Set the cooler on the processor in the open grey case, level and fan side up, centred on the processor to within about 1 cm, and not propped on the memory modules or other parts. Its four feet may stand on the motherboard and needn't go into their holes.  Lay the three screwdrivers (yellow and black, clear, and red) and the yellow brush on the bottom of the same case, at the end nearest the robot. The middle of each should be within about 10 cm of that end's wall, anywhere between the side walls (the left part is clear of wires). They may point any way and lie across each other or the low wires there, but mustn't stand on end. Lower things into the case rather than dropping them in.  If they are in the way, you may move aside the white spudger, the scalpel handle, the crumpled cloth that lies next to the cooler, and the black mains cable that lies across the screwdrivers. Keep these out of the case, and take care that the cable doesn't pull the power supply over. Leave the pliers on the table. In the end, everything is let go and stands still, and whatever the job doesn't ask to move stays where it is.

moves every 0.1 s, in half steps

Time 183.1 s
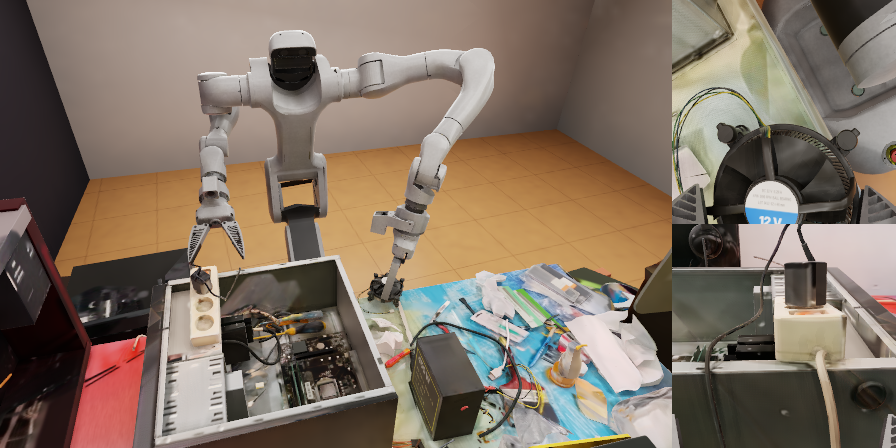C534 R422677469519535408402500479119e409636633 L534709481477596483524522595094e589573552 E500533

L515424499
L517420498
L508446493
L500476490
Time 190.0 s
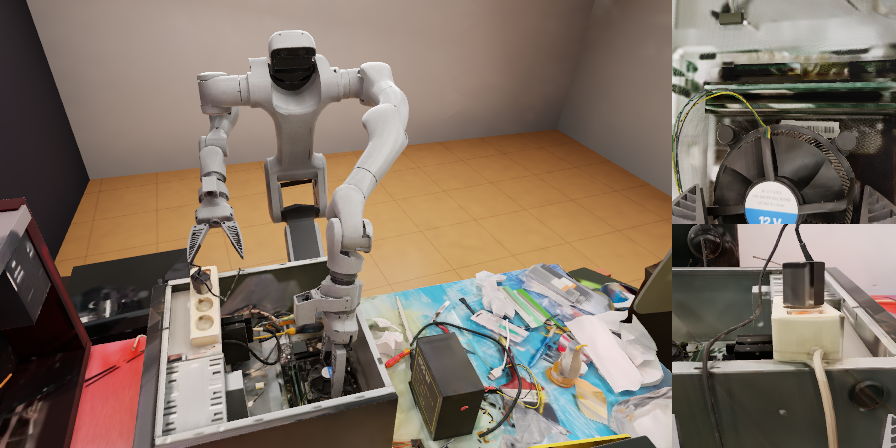C534 R422677469519535408402500479119e408636633 L495710405490595472474524593094e523593504 E500533

L504506499
L504504499
L505502497500498500518
L504502499500498500518
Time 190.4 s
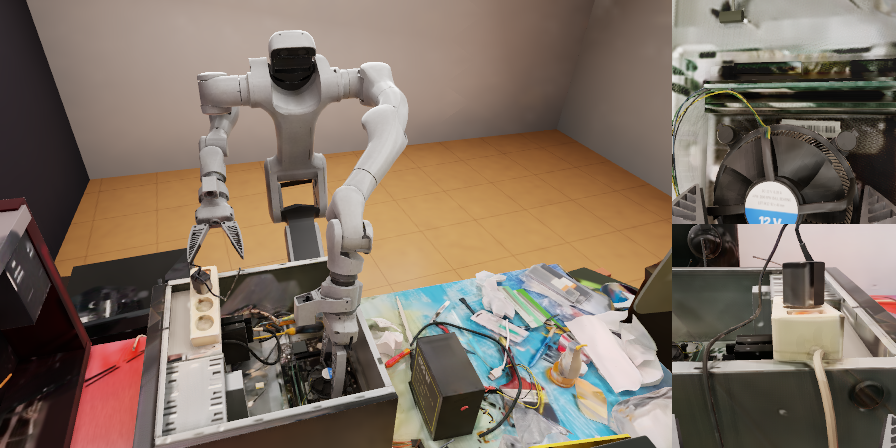C534 R422677469519535408402500479119e408636633 L495710405490595472473525593100e522593504 E500533

L504502499500498498517
hold
hold
L504502501
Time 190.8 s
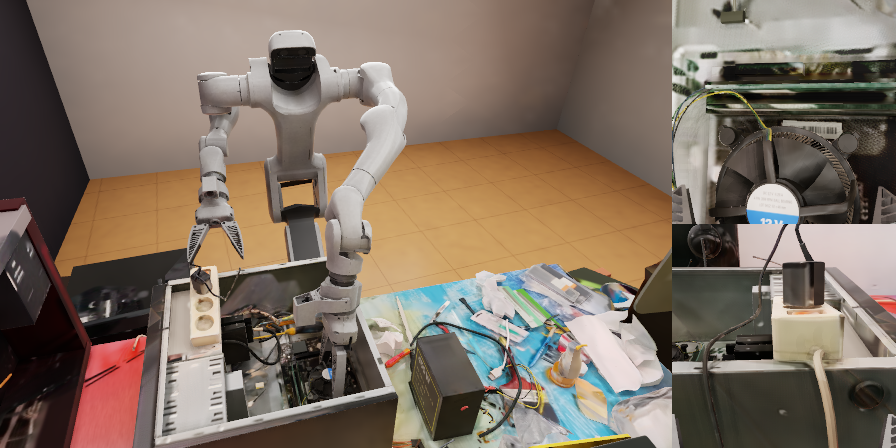C534 R422677469519535408402500479119e408636633 L495710405490595472473525593110e522593504 E500533

hold
Le506504499
Le508504500
L499504504
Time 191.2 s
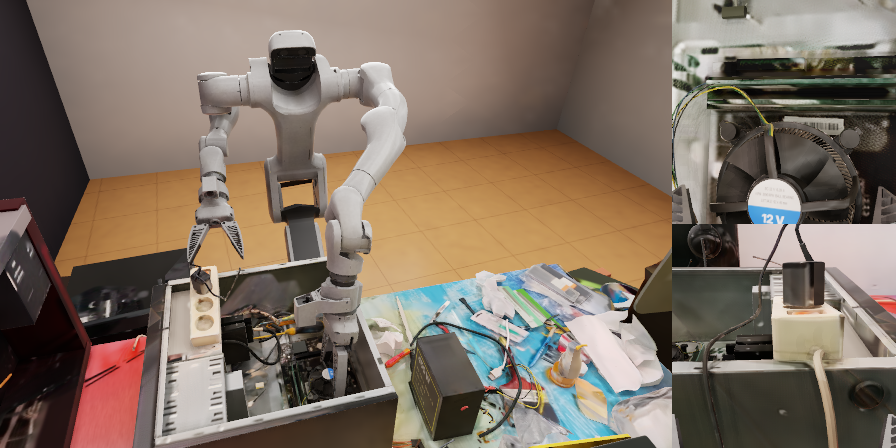C534 R422677469519535408402500479119e408636633 L496711405491596472473525593110e522594504 E500533

hold
hold
hold
hold
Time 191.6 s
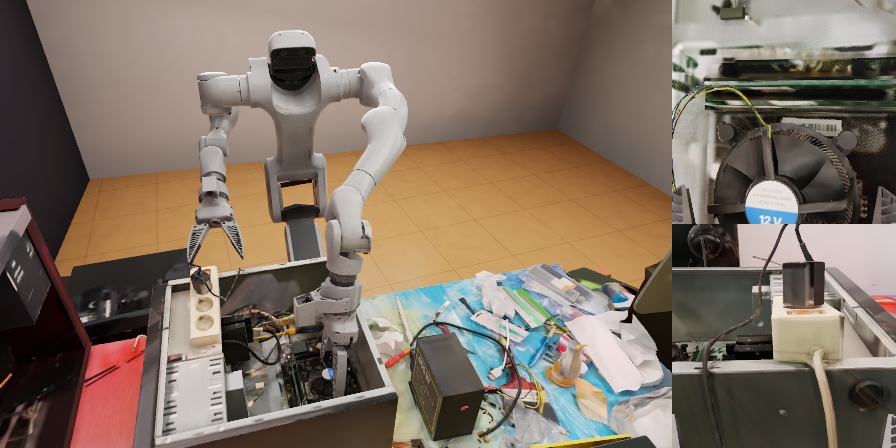C534 R422677469519535408402500479119e408636633 L495710405491596472473525593110e522594504 E500533

hold
hold
hold
L500466502
